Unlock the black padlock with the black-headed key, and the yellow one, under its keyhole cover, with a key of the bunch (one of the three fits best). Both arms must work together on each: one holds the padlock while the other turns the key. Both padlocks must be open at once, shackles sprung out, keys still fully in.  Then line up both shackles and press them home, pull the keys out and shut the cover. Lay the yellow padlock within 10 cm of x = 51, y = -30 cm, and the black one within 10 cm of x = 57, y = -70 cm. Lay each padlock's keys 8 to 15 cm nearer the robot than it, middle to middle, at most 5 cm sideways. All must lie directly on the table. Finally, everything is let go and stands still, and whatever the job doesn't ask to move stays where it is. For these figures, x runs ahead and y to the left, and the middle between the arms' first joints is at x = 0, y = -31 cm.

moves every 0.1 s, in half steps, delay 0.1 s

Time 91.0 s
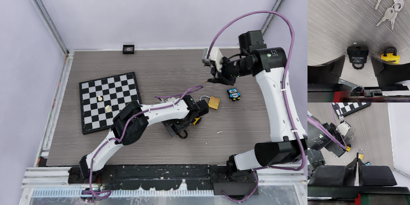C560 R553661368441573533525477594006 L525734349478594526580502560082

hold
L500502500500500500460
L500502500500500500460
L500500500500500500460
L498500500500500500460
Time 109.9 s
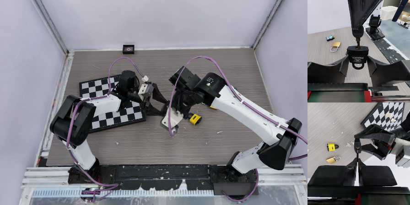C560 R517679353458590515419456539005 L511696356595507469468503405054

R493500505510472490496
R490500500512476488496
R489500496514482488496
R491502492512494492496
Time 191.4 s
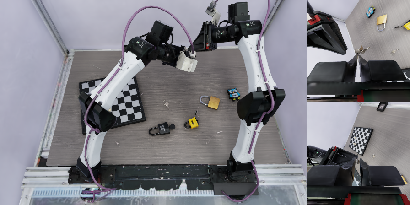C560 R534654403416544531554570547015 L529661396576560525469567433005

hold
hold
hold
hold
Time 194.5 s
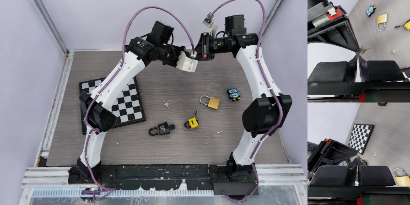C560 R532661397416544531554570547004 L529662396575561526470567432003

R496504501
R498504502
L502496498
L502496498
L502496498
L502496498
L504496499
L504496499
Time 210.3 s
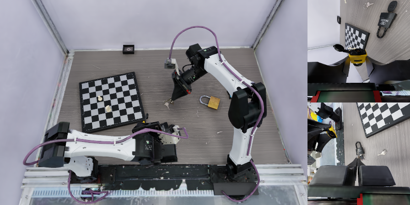C560 R516693366423557472503547588004 L486694334502554584530580448045

R508496406515464515498 L532540537545496496490
R501498409515466515498 L536546535540498502490
R479498427512476512498 L529536530534498504490
R462500444510482510498 L520522524528498505490
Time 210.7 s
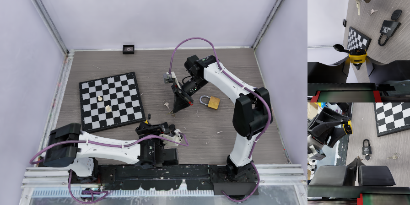C560 R517695351426555462486543589004 L489700338504542591533585459045

R455496469510490510498 L509510518524496504490
R460494484509498508498 L501506516521494508490
R476490496505502507498 L493510515518494512490
R490484500503504505498 L491510513518494514490
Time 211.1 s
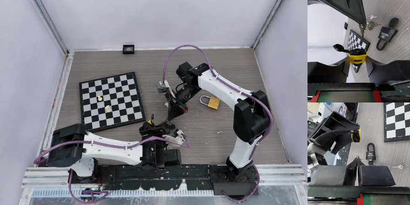C560 R511697345428554458478540589004 L492701339506538592536585463045

R496482501503504505498 L491510513516494513490
R498482500 L490508510514496511490
R500482498 L490504508511496508490
R501482496 L493496507507498503490
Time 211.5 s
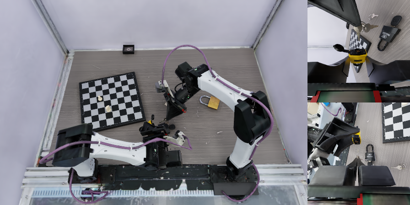C560 R509697346427554459479540589004 L492703340503534594533589467045

R501486496 L499494504
R501490496 L500496502
hold
hold
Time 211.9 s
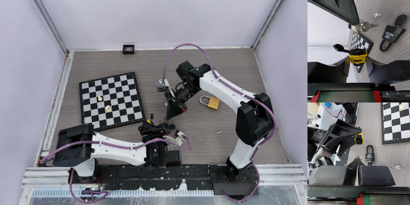C560 R509695345425553460479538590004 L491702340502531595532590470045

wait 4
R500506502506498503498
R498508502511496506498
R495508503515496509498
R493502505517496509498
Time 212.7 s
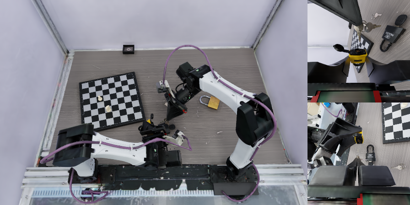C560 R510697344425553460479538590004 L491702340502531595532590470045

R487496506517496509498
R483496505513496507498
R479500502509496506498
R480502500507498503498
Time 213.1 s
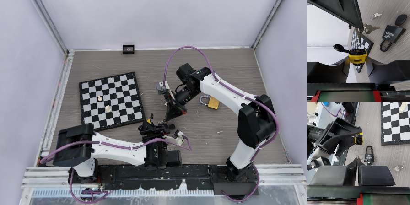C560 R508697344424553461476533591004 L491702340502531595532590470045

R485502501
R485502501
R484500501
R487500502
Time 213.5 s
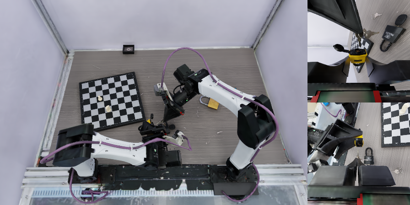C560 R506697344424553461476532591004 L491702340502531595532590470045

R487500502
R491500504
R493500505
R495500505
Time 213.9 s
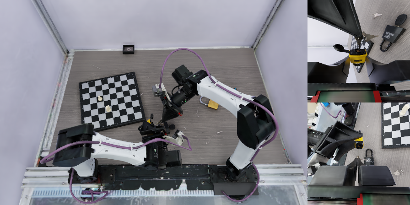C560 R505698343424552461475533591004 L491702340502531595532590470045

R497498506
R499498506
R499498506
R499498506
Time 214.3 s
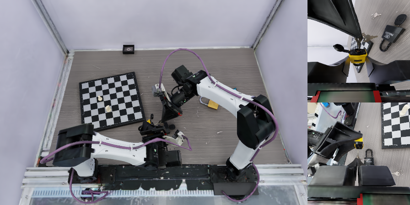C560 R504698343424552461476532591003 L491703340502531595532590469045

R499500504
hold
hold
R502502502
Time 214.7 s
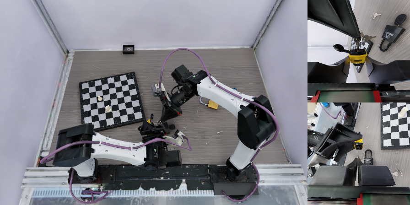C560 R504697343424552462475531592003 L491703340502531595532590469045

R502502502
hold
hold
hold
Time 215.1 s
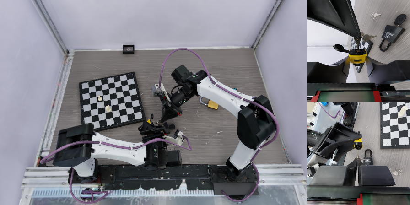C560 R504697344424553462476531592003 L491703340502531595532590469045

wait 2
R498500500
hold
R494502499
R492502499
R490502498
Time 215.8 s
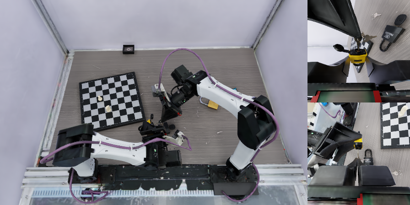C560 R504698343424553462476531592003 L491702340502531595532590469045

R490504498
R490504498
R490506498
R494506499
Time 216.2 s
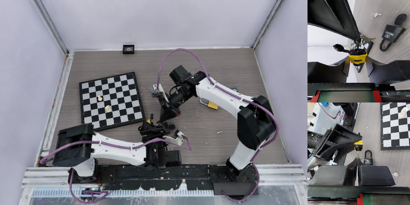C560 R502697343424553462476531592003 L491703340502532595531590469045

R496506499
R496506499 L504498499
R496506499 L504498499
R496506499 L504498499
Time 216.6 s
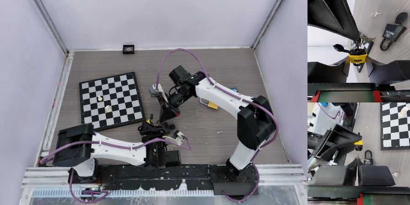C560 R502698343424553463476531592003 L490703340502532595530590469045

R498504500 L504498499
L506498499
L504498501
L504498501
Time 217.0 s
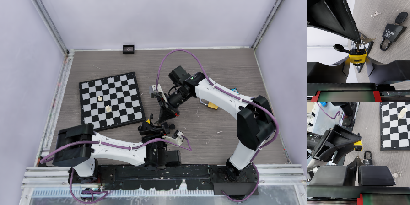C560 R502698343424553463476530592003 L491703340502532595531590469045

L504498499
L504500501
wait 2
R498500498 L504498501
R496502497 L504498499
R493502497 L504498499
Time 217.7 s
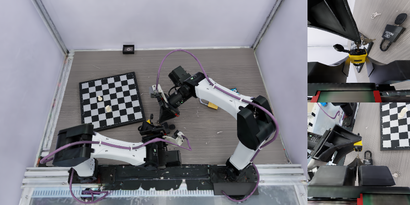C560 R502698343424553463476530592003 L491703340502532595531590469045

R489502494 L504498499500500498490
R485502493 L506496499
R485502493 L506496499
R485502493498498502498 L506496499501500496490
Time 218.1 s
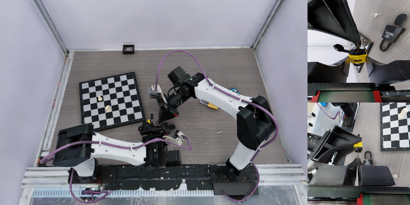C560 R501698342424553463476530592003 L491702340502531595532590469045

R485504493 L506496499
R483504493 L506496499
R483504493 L506496499
R489502494 L504498501
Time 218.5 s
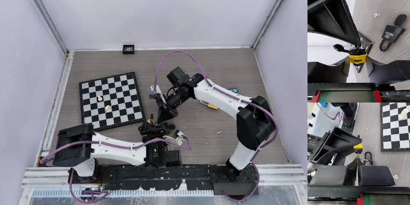C560 R500698342424553463476530592003 L491702340502531595532590469045

R496502497 L502500500500500498490
R496502497
R496502497
R496502497
R496502497
R496502497
R496502497
R496502497
R496502497
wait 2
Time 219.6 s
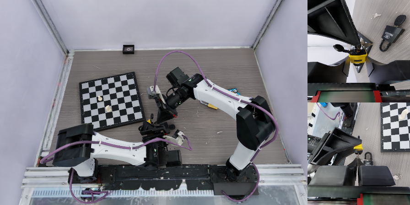C560 R500698342424553463476530592003 L491702340503532595532590469045

hold
hold
hold
L500496502
